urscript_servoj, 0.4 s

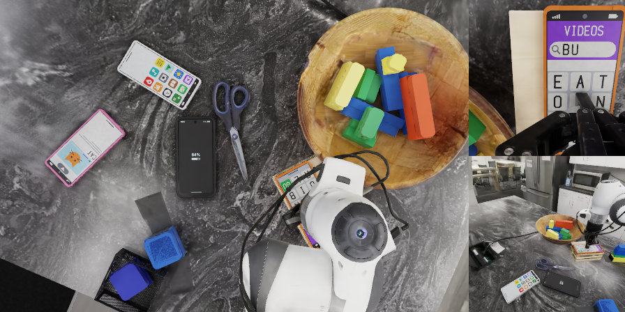R joints 9 -13 -5 -144 -1 132 -38, 441 35 83, 0 0 -100, -67 75 1, 0. Camera 499 204 972, -1 -1 -100, 25 -97 0
servoj([0.1636, -0.2198, -0.0872, -2.5134, -0.0195, 2.2976, -0.6573])
rq_move(255)

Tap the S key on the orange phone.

servoj([0.1646, -0.1841, -0.0894, -2.5244, -0.0145, 2.3410, -0.6635])
